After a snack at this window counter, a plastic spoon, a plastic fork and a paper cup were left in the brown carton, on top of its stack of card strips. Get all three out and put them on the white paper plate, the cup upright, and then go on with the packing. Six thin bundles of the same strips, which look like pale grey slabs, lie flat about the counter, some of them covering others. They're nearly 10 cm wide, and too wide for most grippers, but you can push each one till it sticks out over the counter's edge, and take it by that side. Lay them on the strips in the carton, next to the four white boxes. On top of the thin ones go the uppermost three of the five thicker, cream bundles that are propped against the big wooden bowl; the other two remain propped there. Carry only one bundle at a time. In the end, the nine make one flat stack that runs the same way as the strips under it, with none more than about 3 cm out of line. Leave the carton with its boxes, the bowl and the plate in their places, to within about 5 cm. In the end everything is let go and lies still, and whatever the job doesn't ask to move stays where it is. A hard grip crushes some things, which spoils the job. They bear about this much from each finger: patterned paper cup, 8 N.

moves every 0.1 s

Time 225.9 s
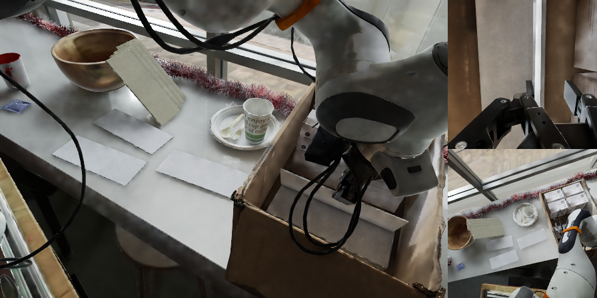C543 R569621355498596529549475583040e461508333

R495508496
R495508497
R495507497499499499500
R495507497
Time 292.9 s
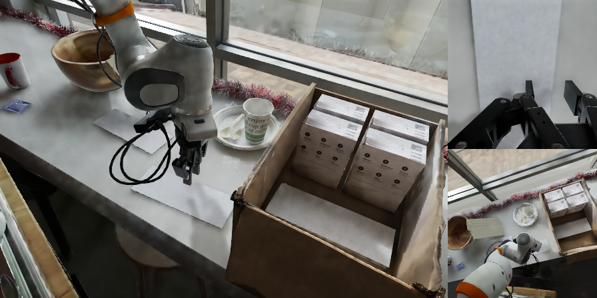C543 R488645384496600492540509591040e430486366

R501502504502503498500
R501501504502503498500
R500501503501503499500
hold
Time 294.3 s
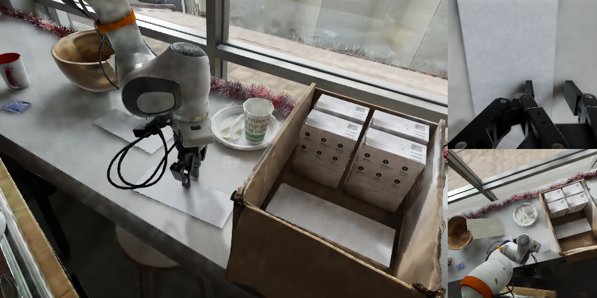C543 R487649384497600494544507589040e432488368

R504504501
R504502501
R504502501
R504502501
R503502499
R502501497
R501501496
R500501494
R500501492
R499500490
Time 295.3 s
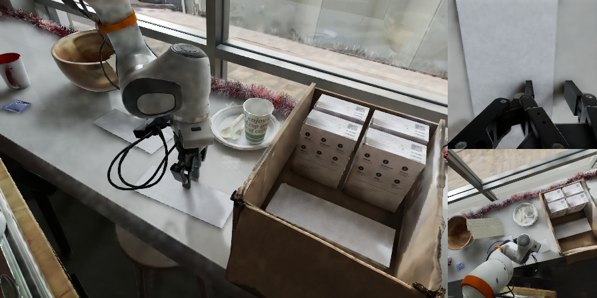C543 R487649384497600494545507589040e432489368

R498500488
R497500487
R496499483
R494499480
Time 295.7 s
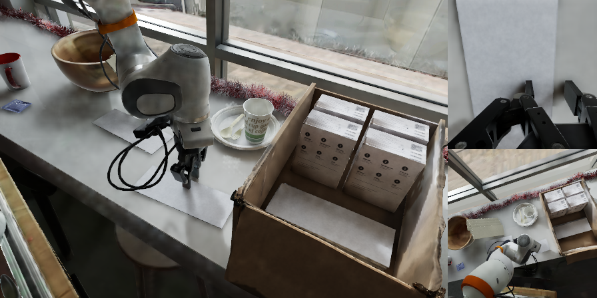C543 R487649384497600495545506589040e432488368

R492499475
R490499472
R487499468
R484499466
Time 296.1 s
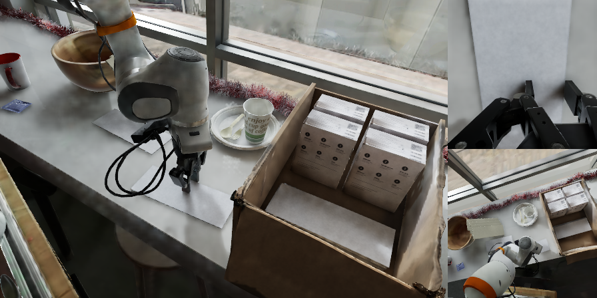C543 R487649381498600495545505589040e433488366

R482500465
R500500500500500500500
hold
R502500507
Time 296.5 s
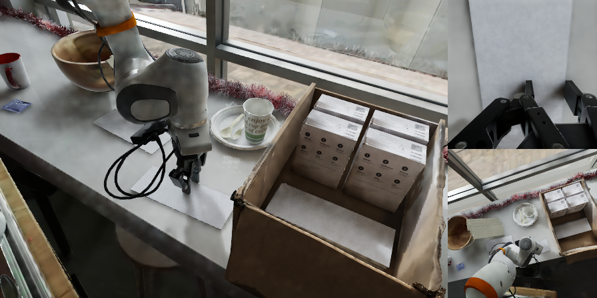C543 R488649380499600496545505589040e433488366

R501500507
R500500506
R499499504499499502500
R498498503498498503500
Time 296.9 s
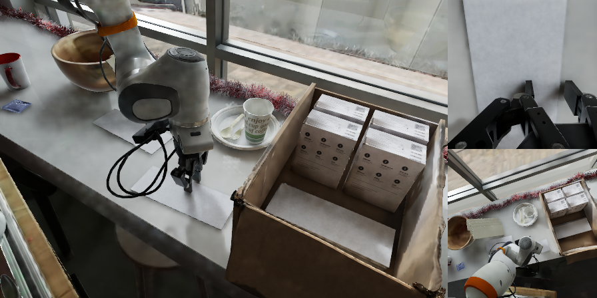C543 R488649382499600496544504589040e433488366

R497498501498498503500
R497498496498498502500
R496498492
R496498489
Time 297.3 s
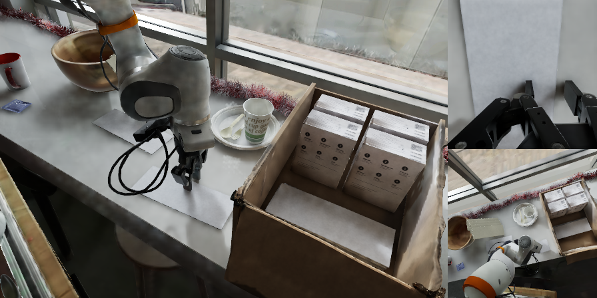C543 R488649383498600495544505590040e433488367

R495498487
R494498486
R493498485
R492498483
R491498480
R490498477
R488498472
R486498468
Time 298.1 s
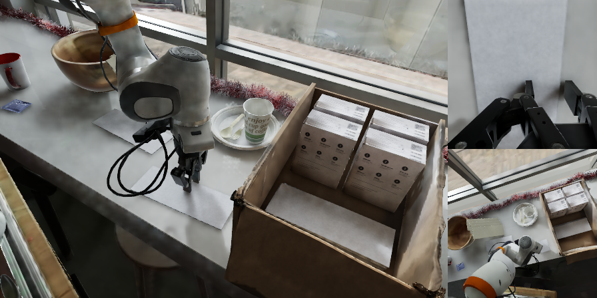C543 R488649381498600495544506590040e433488366

R485498466
R484498466
R484498466
R483498466
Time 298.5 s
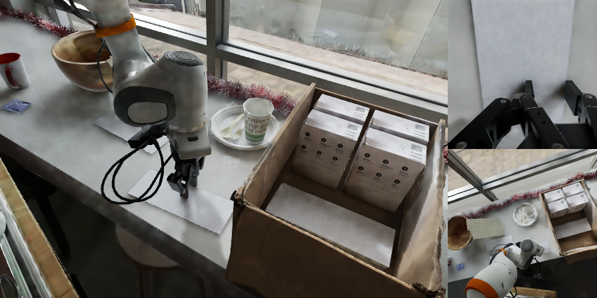C543 R486649376497600495544506590040e433487364

R483498467
R483498467
R483498468
R483498469
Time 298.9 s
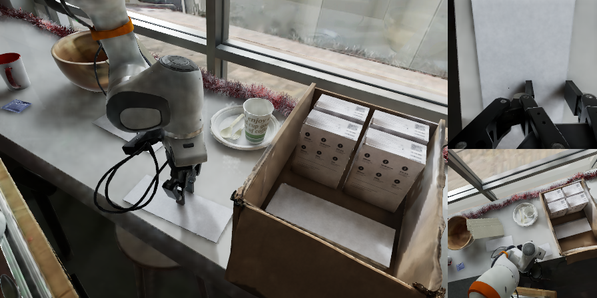C543 R485649371497600494544506590040e434486363

R484498474
R485498475
R500500500500500500500
hold
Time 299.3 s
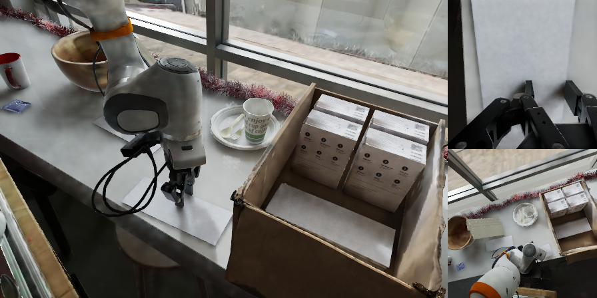C543 R484649370498600494544506590040e434486362

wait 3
R500499500501500500500
R499498500502499500500
R498498498
R498498496
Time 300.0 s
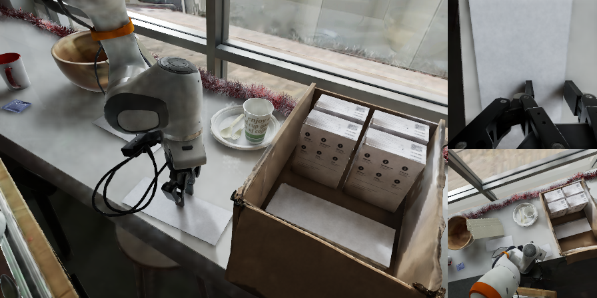C543 R485649370497600495544506590040e434486362

R497498494
R496498492
R495498490
R494498489
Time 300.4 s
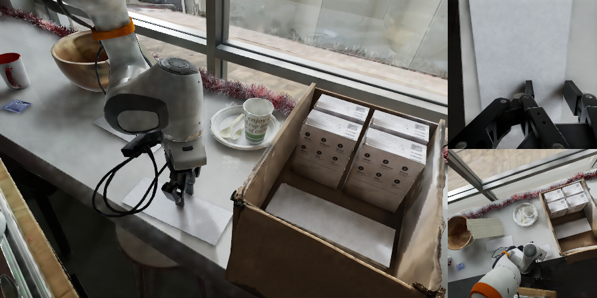C543 R485649370497600496544505590040e434486361

R493498487
R493498485
R491498482
R489498478
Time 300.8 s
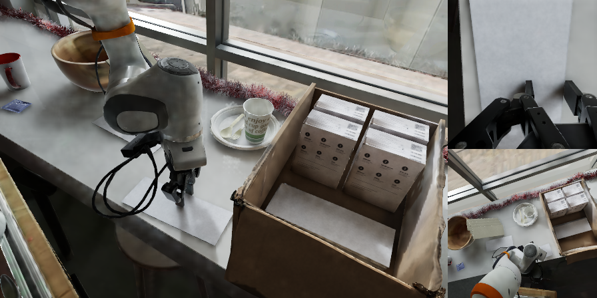C543 R485649370497600496544505590040e435486361

R488498475
R486498472
R485499472
R485499472
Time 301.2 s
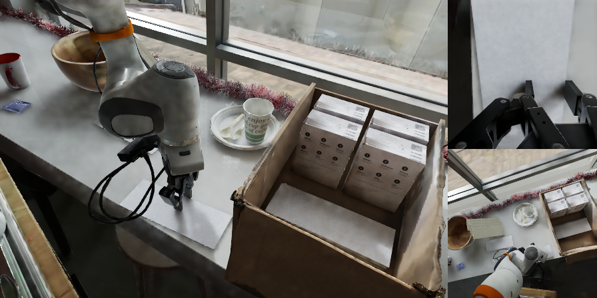C543 R484649367498600497544504590040e435485359

R485499475
R485499475
R485499475
R485499476
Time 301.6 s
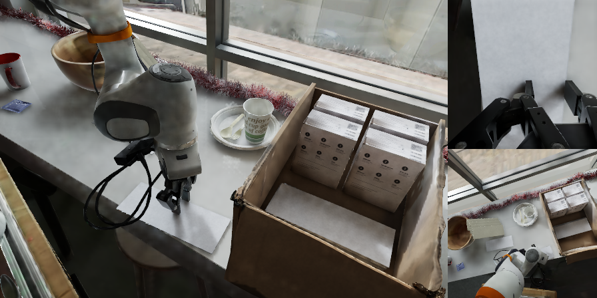C543 R483649365498600497544504590040e435485358

R486499477
R486499478
R487499480
R487499482
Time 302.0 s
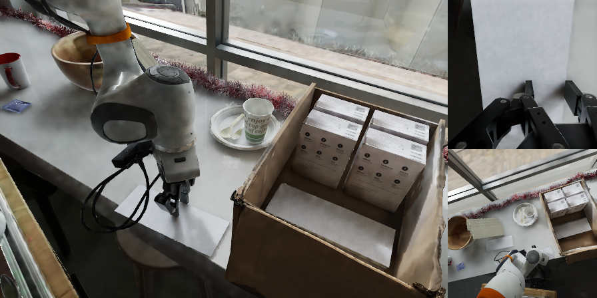C543 R482649363498600497544504590040e435485357

R488499483
R488499483
R488499484
R488499484
R488499484
R489499485
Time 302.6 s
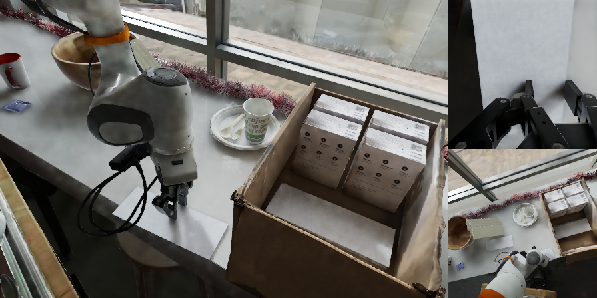C543 R481649361498600496543504590040e435484356

R492499490
R496498496
R499498500
R500498502
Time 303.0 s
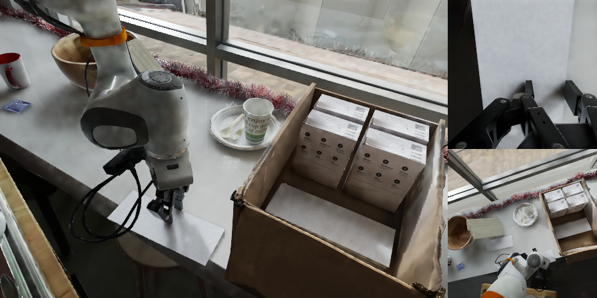C543 R479649358498600496543505590040e435484355

R500498502
R500498502
R500498502
R500498502
R500498502
R501498502
R501498503
R502498503
R502498503
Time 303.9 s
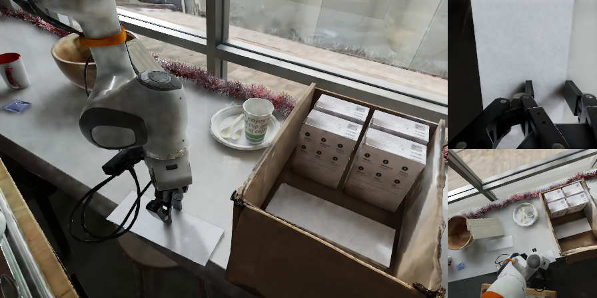C543 R479649358497600496543505590040e435483355

R503487505501500499518
R503476508501500499518
R503460508501500500516
R501448506500501501507
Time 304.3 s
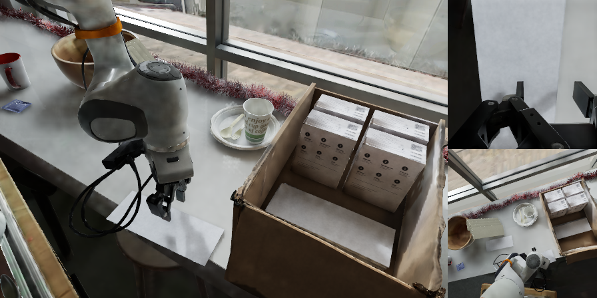C543 R480644359498600496542504591058e431480354

R499457505
R497471504
R496486502
R497495499
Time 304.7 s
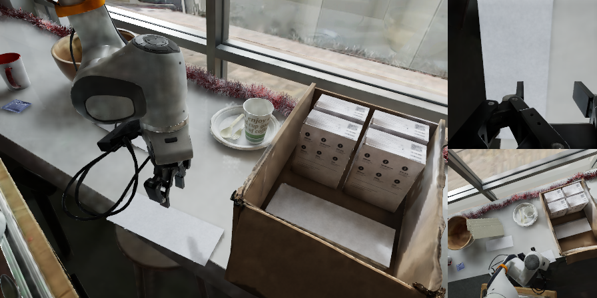C543 R480635361498600497542503591058e422474351

R499499498
hold
R502499500
R502499501
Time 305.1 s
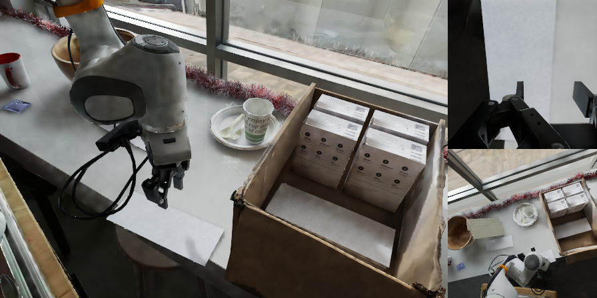C543 R479635360498600496544504590058e422474350

R503499502
R503499502
R503499502
R502499501
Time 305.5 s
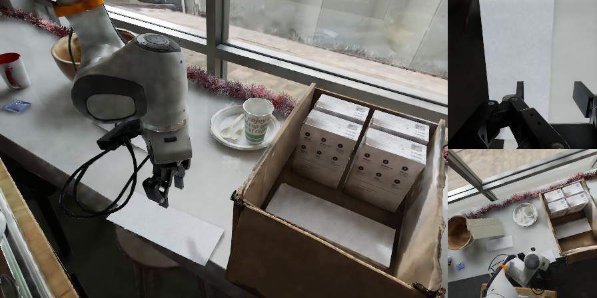C543 R479635360497600496544505590058e422474351

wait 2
R500501499e501500500
R499502496e502501499
R497504491500499502500e503501498
R494506485501499504500e506502497
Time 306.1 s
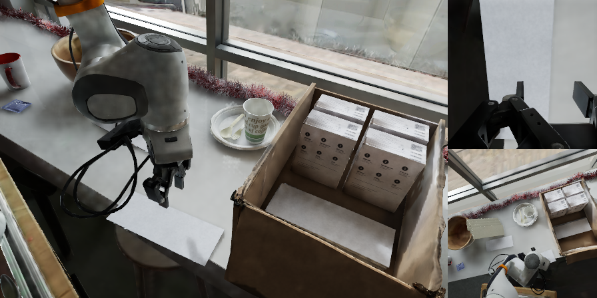C543 R479635360497600496544505590058e422474350

R491509478502499506500e508503496
R489511473503499508500e511504495
R487513471504498509500e514506495
R484515471505498509500e516507494
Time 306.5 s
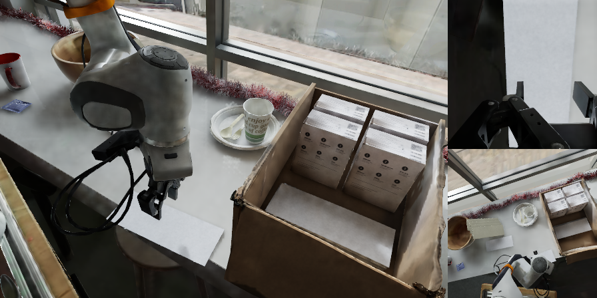C543 R475636353488599499543506590058e424474348

R482518472507498510500e519509494
R480519474509498510500e521510493
R479520476511498510500e523511492
R480520480513498508500e524512491
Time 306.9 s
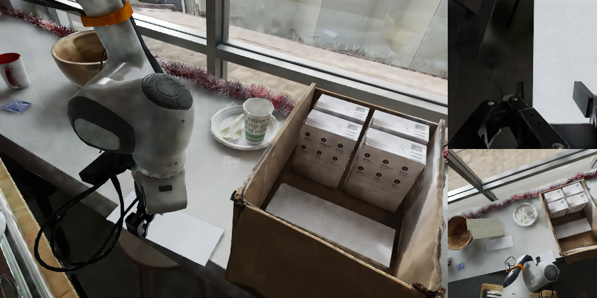C543 R469639345478597508542502591058e427475345

R481519484515498507500e525513489
R482519488517498505500e525513488
R484518492518499503500e525514486
R487517495520500501500e525514484
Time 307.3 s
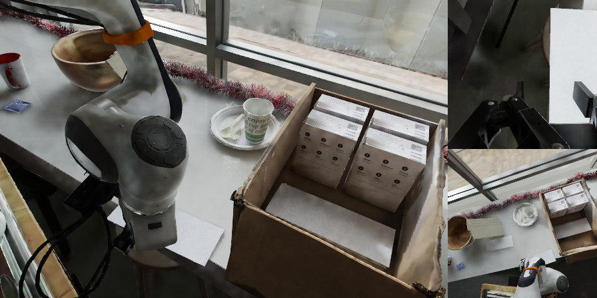C543 R462642342472593525542489590058e431477341

R490516498521500498500e525515482
R495515500521501495500e524515481
R499514501520502492500e523515480
R504513502519503490500e522515479
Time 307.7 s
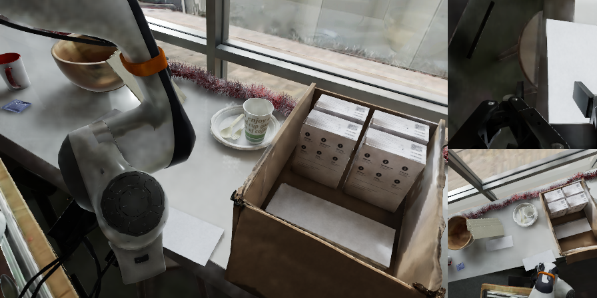C543 R460643343476586545542467585058e436479335

R507512502518503488500e521515478
R511512502516504486500e520515478
R513511500514504485500e518515478
R514511499512505485500e517514479
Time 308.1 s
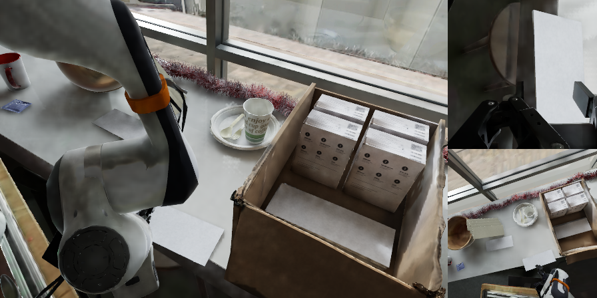C543 R463643344489578562539446575058e439481330

R515511497510505485500e516514480
R515511496508505486500e515513481
R513511495505505487500e513513483
R511512495503504489500e512512485
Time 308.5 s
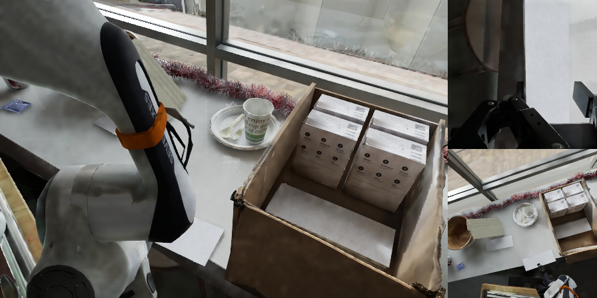C543 R469642344503572569533434567058e440483325

R508512495502504492500e511511487
R504512495501503495500e510510490
R501513495500502497500e510509493
R498513496
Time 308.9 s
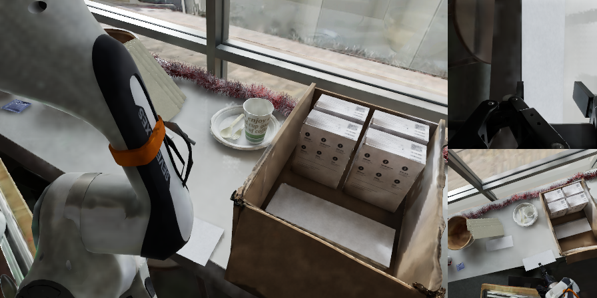C543 R471642344509569572531430564058e441483323

R497514496
R496514496
R496514495
R496513495
